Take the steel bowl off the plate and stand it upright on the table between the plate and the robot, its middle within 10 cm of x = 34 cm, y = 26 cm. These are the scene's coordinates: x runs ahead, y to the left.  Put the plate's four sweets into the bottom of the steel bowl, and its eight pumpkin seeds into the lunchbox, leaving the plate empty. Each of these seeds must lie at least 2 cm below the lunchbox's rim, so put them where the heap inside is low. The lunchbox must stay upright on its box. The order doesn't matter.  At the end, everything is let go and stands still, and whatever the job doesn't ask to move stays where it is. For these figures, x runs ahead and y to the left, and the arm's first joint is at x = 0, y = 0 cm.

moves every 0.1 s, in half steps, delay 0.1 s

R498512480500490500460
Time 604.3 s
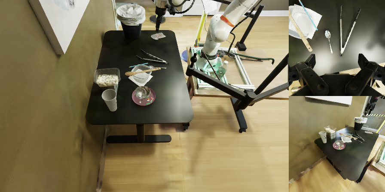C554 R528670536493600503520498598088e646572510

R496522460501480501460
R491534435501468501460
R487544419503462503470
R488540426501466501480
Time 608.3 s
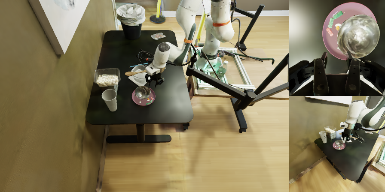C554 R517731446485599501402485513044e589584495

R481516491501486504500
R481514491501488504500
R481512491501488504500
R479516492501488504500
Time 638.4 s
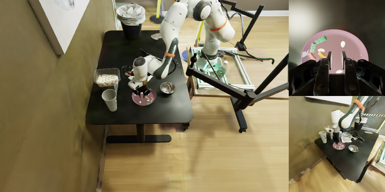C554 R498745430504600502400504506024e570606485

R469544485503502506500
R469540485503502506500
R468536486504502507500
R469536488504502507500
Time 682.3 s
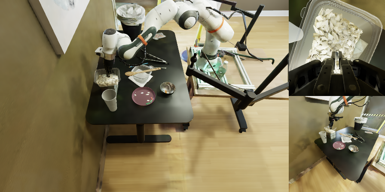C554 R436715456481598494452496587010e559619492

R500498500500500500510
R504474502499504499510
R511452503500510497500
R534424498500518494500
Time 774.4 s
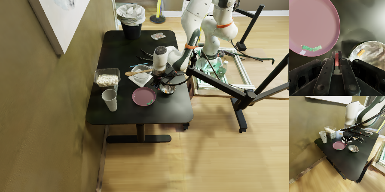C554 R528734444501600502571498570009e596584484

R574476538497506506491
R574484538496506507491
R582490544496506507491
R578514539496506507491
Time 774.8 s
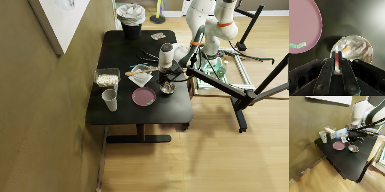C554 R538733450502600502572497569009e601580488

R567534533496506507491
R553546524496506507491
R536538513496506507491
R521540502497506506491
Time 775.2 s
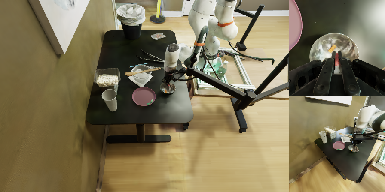C554 R549740457502600502574497568009e601580488

R509538495496504504491
R502538493496504504491
R496534493494504505491
R492528494494504505491
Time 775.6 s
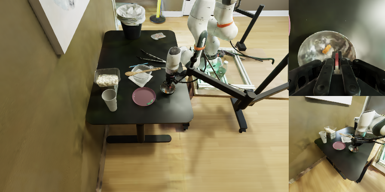C554 R551746457502600502575497567009e599583484

R489518494496502504491
R488512492496502504491
R486510491497500506491
R488512490496500507491
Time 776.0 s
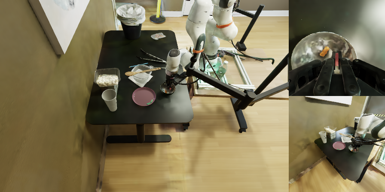C554 R552750458503600502575497566009e595585482

R489514491494500505491
R489514491496502504491
R488508492496502504491
R486500491496502507491
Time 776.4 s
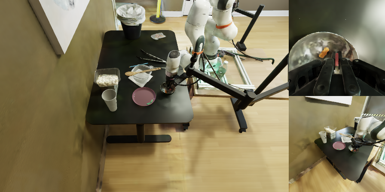C554 R552752457503600502575497566009e593587481

R486496491496500507491
R489494491494500505491
R489492491496500504491
R492494494
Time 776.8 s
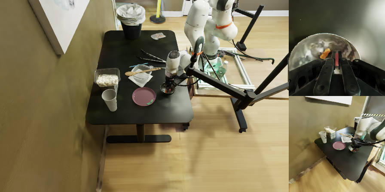C554 R551753457502600501576498566009e592588480

R494494497
R499496499
hold
hold
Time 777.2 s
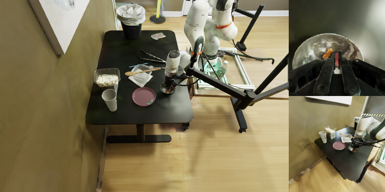C554 R550752456501600500576499565009e592588481

hold
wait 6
R501496501500500500514
R501496501500500500512
R501472501503500503511
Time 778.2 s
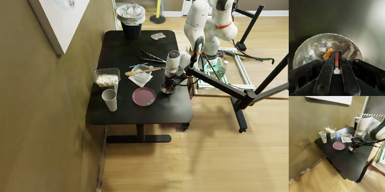C554 R550752456501600500576499566013e593587481

R503448503505500506500
R497412497511500509500
R495382488514502509500
R478392468514504509500
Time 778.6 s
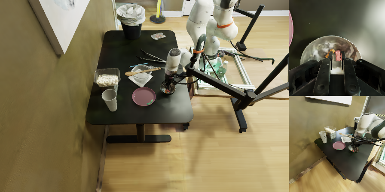C554 R548746457497600503575500566020e598584482

R465412456511504509500
R445436453511504509500
R449466469511504506500
R436488464512504508500
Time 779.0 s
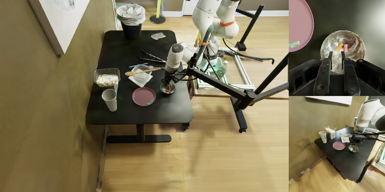C554 R544732450493600506575501566020e608578487

R428504458515504508500
R414516449518504511500
R425522455517504509500
R420528452518502511540
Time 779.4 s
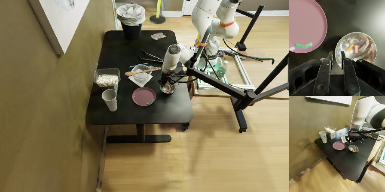C554 R536729445491599508576501565020e607580483

R417530449518502511540
R409528443519502512540
R424524451517502509537
R424538451518502511528
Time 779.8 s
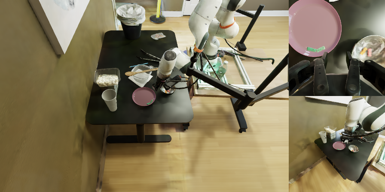C554 R526731438488598513576501565047e603585475

R427554451518504511519
R423564446518504511509
R436558455515502510500
R449568466515502510500
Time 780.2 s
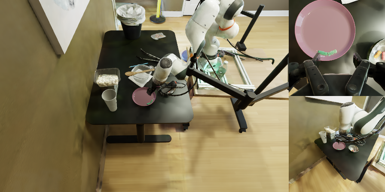C554 R517736432485597517576500565071e599592467

R463570477514502509500
R471568483514502509500
R475562482512502510500
R477550481510502510500
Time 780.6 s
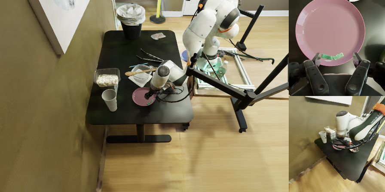C554 R514744430483596521576499565070e596599460

R478542482508502512500
R478536485507500510500
R481534488507500510500
R481532491507500510500
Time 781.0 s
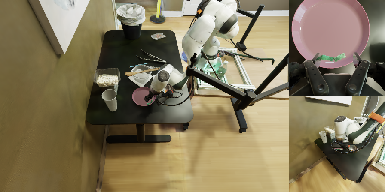C554 R514749429483596524577498564070e595604457

R482532489507500510500
R482530489507500510500
R482526489505500509500
R481520491505498509500
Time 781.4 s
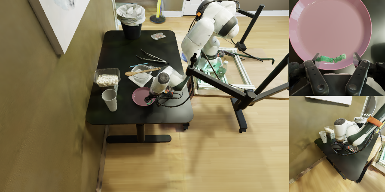C554 R514752430482595525577498564070e595606455

R481516491504498510500
R482512489504500510500
R482510489504500510500
R483510491505500509500
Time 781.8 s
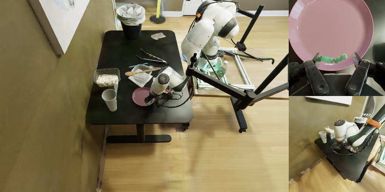C554 R513753429482595525577498564070e595607455

R485510492504498507500
R487508495504498504500
R492506500
R496500501
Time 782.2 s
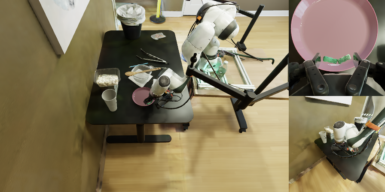C554 R512754428479594526577499564070e595609453

R499498501
R501496501
R503496500
R504496502
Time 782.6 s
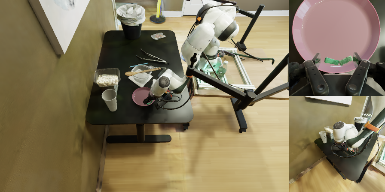C554 R511755428478594527577500564070e595610452

R504496502
R504498502
R504496502
R504496502
R504498502
R503502500
R501506499
R501508499
R501512499
R501516499
R501520499
R501522499
R501522499
R499520499
R497518497
R499516496
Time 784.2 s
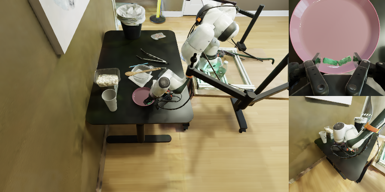C554 R511756429478594527576499564070e595610452

R497514494
R497514494
R496512496
R496510496
R494508497
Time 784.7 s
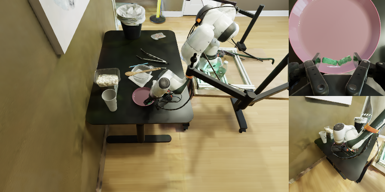C554 R512757428478594527576499565070e595611451

R497504497
hold
hold
hold
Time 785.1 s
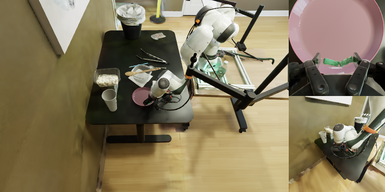C554 R511758428478594527576499565070e594612451

hold
hold
R503498500500500500494
R504500496500500500494
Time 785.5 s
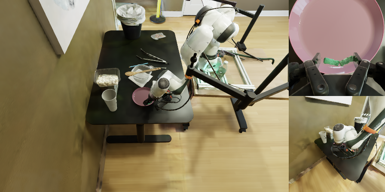C554 R511758428478594527577499564069e594612451

R504500496
R506500495
R504498496
R503498497
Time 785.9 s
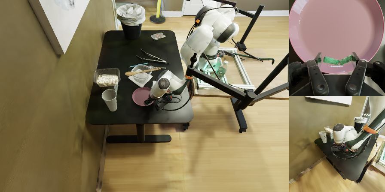C554 R511758427479594526577499564064e594612451

R503498497500500500489
R503498500500500500488
R503496500500500500492
R501494501500500500492
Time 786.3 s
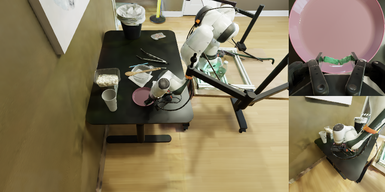C554 R511758427479594526577499564061e594612451

R498490507500500500486
R494488511500500500486
R488486519500500500487
R479486528
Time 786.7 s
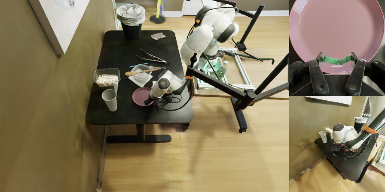C554 R511758427479594526577500564060e594612451

R476488533
R475490535
R481492529
R486492524
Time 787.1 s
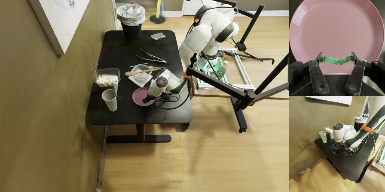C554 R508757431479594527578500563060e593612452

R494494517
R497494511
R498494510501496499514
R498494510501496499507
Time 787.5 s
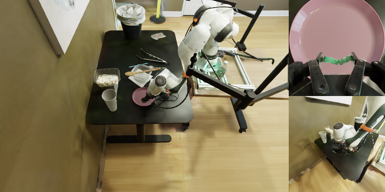C554 R507757432479594526578500563060e592612453

R498482510501496499507
R498472510
R500470508502486496500
R503472509500478492500
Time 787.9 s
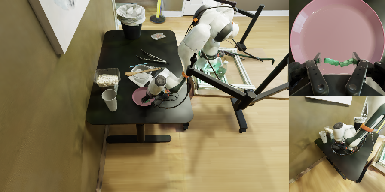C554 R506757432478594526577500563067e592611453

R507474510499466484500
R508476512499458479500
R510476510498452477500
R510472510498448477500
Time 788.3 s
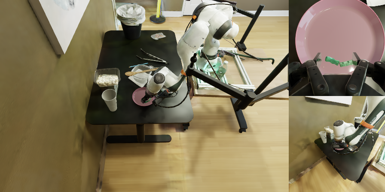C554 R506755432481595523567496574067e590609456

R511472509496446479500
R512472508496444479500
R514472509496444479461
R514472509496444481461
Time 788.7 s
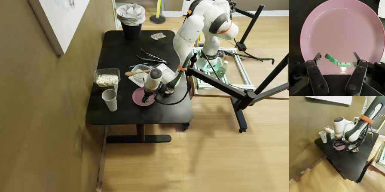C554 R506752432486598517545491589065e585606463

R512472510496444481465
R514474512495444483475
R514474512495444483485
R515474513496444484495
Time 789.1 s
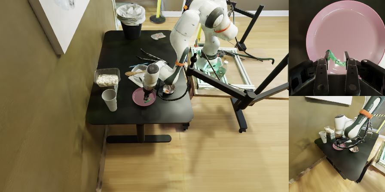C554 R505750431491599510519492598031e581603470

R515474513495444486500
R518474513495444486500
R518476513495446486500
R516478515496448487500
